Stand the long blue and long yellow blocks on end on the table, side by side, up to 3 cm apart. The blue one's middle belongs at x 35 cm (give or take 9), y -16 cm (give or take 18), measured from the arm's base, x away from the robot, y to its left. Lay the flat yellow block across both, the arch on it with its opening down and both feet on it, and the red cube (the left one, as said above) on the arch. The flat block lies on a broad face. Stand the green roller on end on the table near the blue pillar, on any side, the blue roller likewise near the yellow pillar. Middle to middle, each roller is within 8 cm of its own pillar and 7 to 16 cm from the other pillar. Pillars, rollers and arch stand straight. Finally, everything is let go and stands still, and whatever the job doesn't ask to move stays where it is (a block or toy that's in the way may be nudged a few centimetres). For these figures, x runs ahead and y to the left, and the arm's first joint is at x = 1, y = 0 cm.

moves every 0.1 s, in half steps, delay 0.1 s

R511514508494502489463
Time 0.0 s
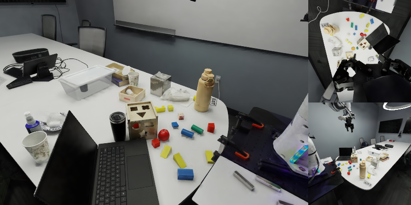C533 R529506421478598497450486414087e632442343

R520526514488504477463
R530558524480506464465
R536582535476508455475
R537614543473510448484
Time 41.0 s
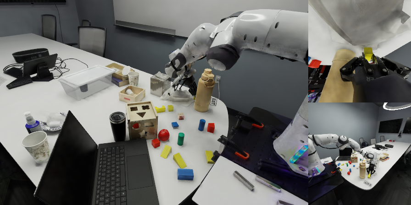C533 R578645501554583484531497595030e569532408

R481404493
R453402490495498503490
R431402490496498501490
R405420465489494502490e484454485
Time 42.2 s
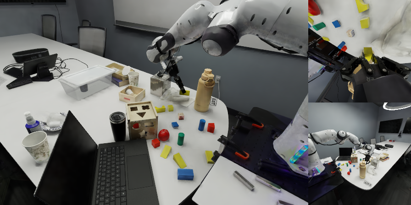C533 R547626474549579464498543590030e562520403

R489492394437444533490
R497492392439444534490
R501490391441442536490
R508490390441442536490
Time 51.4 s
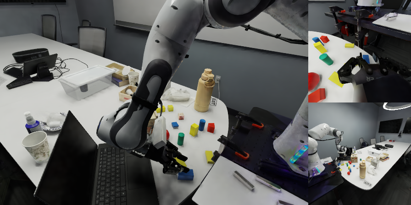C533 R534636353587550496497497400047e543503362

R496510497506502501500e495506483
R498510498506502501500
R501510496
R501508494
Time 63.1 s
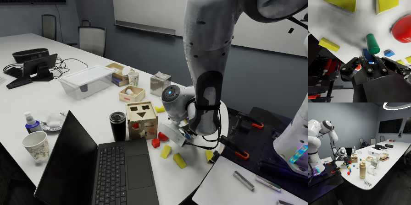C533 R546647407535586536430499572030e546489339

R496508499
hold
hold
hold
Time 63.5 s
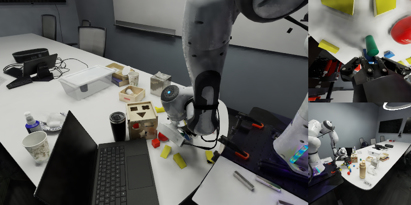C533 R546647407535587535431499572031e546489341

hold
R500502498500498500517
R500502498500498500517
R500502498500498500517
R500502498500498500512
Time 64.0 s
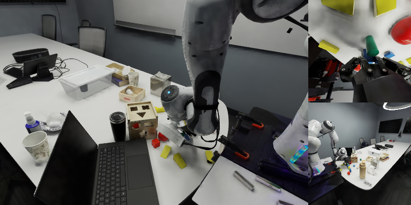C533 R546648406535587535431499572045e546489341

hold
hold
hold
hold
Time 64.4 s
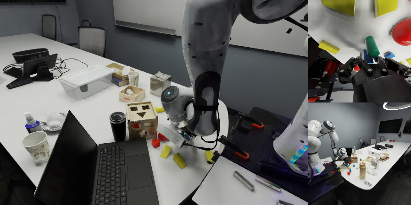C533 R546648407535587535431499572048e546489340

hold
R502496500
R502496500
R502496500
R502482500
R504466501
R504450501
R503436496
R506426491
R508420487
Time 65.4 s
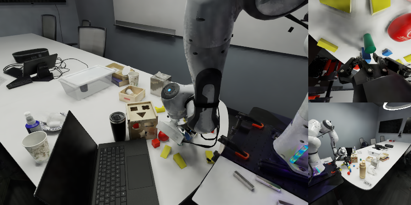C533 R545643408533587536431496572048e548486340

R515414482485496491500
R518410479476494486500
R528418467452488483500
R538428458434482482500
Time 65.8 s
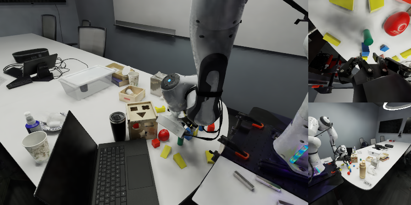C533 R546634406537588529428507569048e555476347

R548444450419478489500
R551452444413476498500
R549462440415474511500
R549472432419472520500
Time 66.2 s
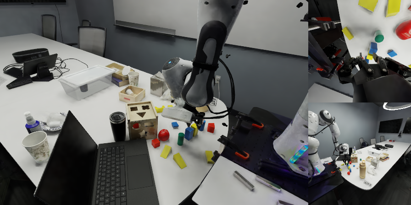C533 R552631402538592502422531555048e564467362

R548482427428468530500
R548490425435468535500
R543500429444468541500
R540508436453468548500
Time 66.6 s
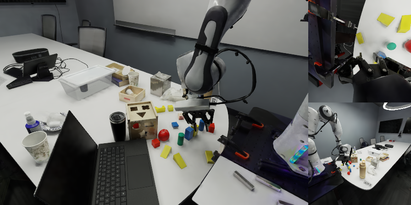C533 R559631394526593475411534532048e575464379

R537520444462470552500
R536530450468470555500
R529544461477472551500
R520556467483476548500
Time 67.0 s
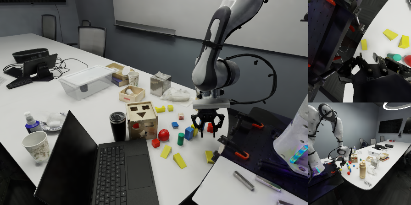C533 R565635388505592461401510512048e587467394

R509546475488484532500
R500532478493492519500
R493516482496496509500
R486504487497496506500
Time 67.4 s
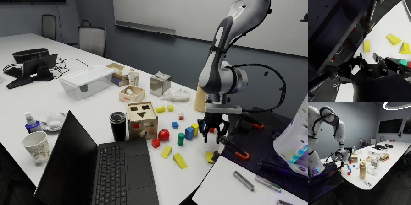C533 R567640386498591459400501508048e593471403

R488500490
R491500492
R497500495
R499502496
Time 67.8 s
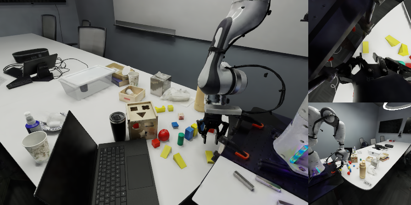C533 R566640385497591458400499506048e593472404

R501502496
R501502496
hold
hold
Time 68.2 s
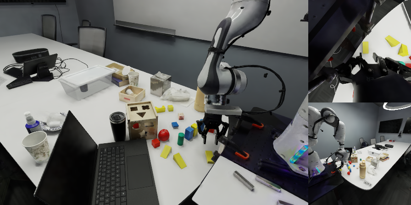C533 R566640385497591458400499506048e593472404

hold
hold
hold
R500516490
R499532482
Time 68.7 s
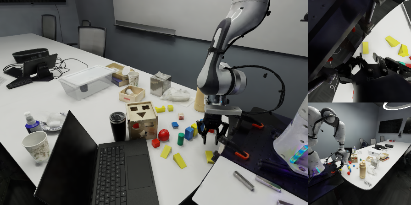C533 R566641385497590457400499506048e593474405

R498546475
R498558477
R497556483
R498552487
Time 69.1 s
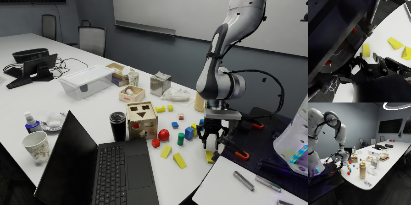C533 R566646380497590455400500506048e591478407

R497536495
R498524502506500501500
R499512508506500501500
R500506510508500501500
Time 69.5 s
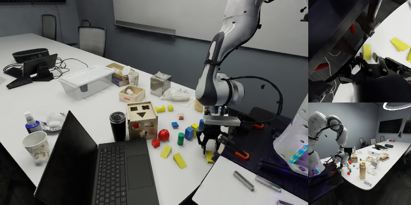C533 R565650379497589455400500506048e589483410

R501504508508500499500
R501504508506500499500
R504502503
R504502501
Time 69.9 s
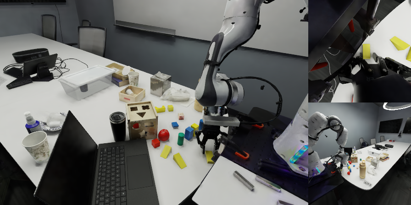C533 R565650380497590457400500506048e589483410

R506502501
R506500499
R506500499
R504498499
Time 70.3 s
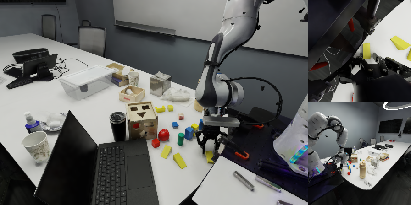C533 R565651380497591458400500506048e589484410

hold
hold
hold
hold
R498498500500500500460
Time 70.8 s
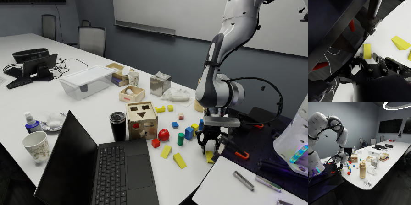C533 R566651380497591458400500506047e589484410

R498498500500500500460
R498498500500500500460
R500498500500500500464
R500498500500500500471
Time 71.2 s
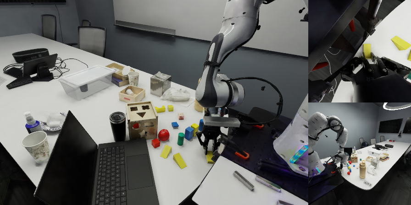C533 R566651380498591458400500506029e589483410

R500498500500500500471
R500498500500500500471
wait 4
R498482502
R498464502
R488450508500506500490
R477438512500510500490
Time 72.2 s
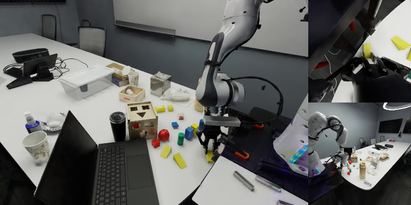C533 R565649381497591459400500506029e589481408

R468428521498516498490
R464422530498522498490
R460412554498536498490
R459406572498548498490
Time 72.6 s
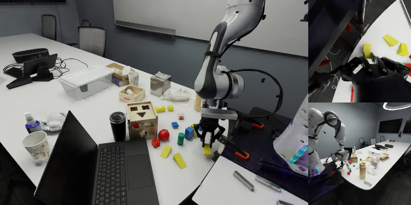C533 R560641386495592461401501515029e591473403

R462412597496562499490
R465420614496572501490
R472446619493576505490
R475470615492576509490
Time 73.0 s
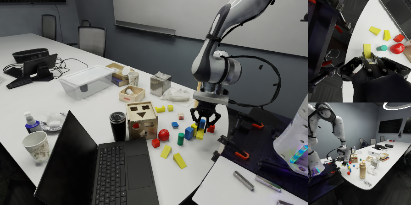C533 R556630401484593467411501546029e597465398

R478504588490566510490
R478530563490556510490
R478534535490538508490
R476532518493522507490
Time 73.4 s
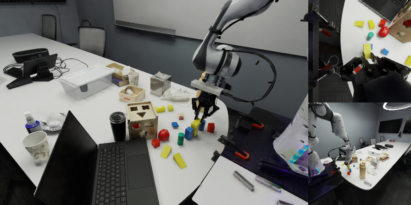C533 R556629412473592471428500569029e603465400

R478524510495512505490
R478516508497508506490
R480512511499506506490
R482510511499506506490
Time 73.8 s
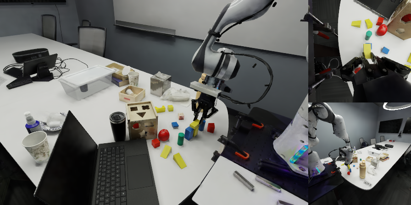C533 R555631412471591471430501571029e604468404

R486510510499504504490
R493508507
R497506504
hold
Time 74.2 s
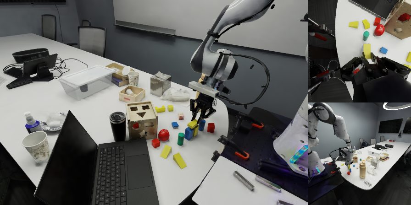C533 R553632413469591471432500573029e604469405

hold
hold
R502496498
R502498498
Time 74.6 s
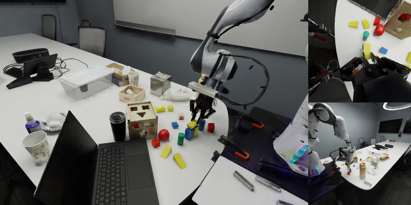C533 R553633413469591471432500573029e605470406

R502498498
R502498498
R502498498
R502498498
R502498498
R502498498
R502498498
R502498498
R502498498
R502498498
R502498498
R502502498
R500508498500502500490
R500514498
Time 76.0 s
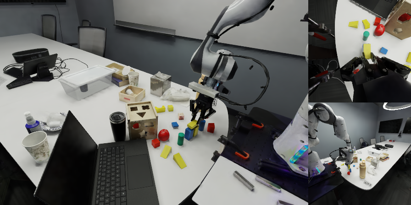C533 R553633413469591471432500573029e605470406

R498518498
R496522497
R496520499
R494518499
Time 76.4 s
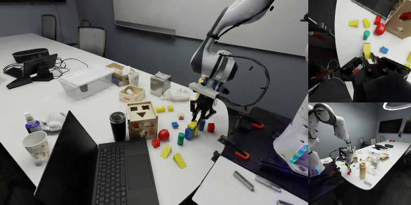C533 R554634413470591472432500573029e604470406

R494514501
R493512503
R491512504
R491512504
R491510504
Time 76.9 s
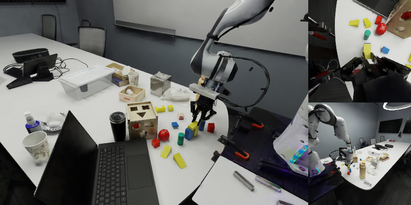C533 R554635413470591472432500573029e604471407

R493508505
R495506503
R497502504
hold
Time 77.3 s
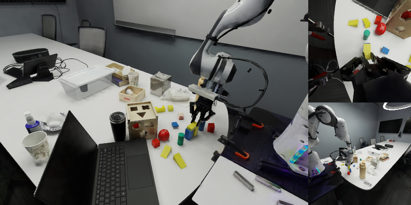C533 R553636413469591472432500573029e604473408

hold
hold
hold
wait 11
R502498498500502498540
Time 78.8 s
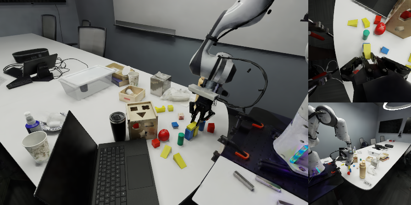C533 R553636413469591472432499573029e605473408

R502498498500502498540
R502498498500502498540
R502498498500502498534
R502498498500502498525
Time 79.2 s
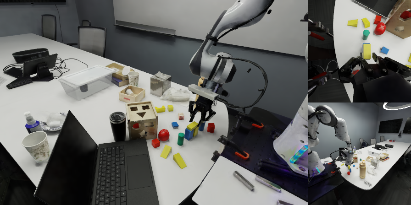C533 R553636413469591472432499573053e605473408

R502498498500500498517
R500498498500500498508
hold
hold
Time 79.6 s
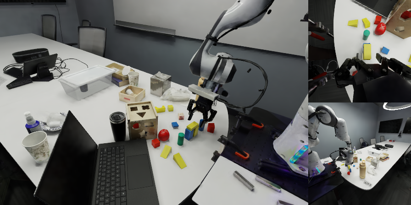C533 R553636413469591471432500573070e604473408

hold
R504498503
R504500503
R504500503
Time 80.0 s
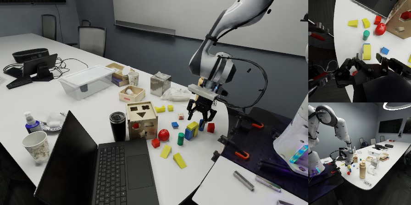C533 R553635413469591472432500574070e604472408

hold
R490486512
R477470526
R460454542
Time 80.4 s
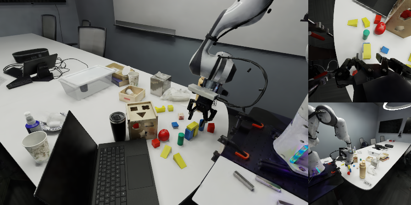C533 R552634415470592473433500574070e602470405

R444442553
R428438572500494502500
R418438585500492502500
R409450601513476494500
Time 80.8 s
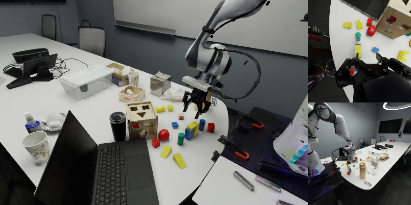C533 R542625426470592475432497573070e597466400

R400464612524462488500
R405486609534448482500
R409504599540440479500
R425526588543436477500
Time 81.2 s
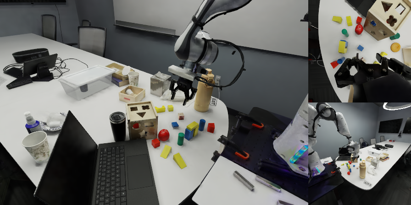C533 R527618441481598488416490553070e587466394

R438546584547436478500
R451564583549434478500
R457576580550434481500
R463586572552432481500
